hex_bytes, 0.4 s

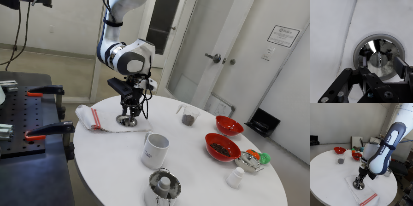R -1 444 727, 0 100 0, -67 0 75, 52. Camera 476, 12 42 90, 96 -28 0

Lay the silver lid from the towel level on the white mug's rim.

8008008008008008006AF
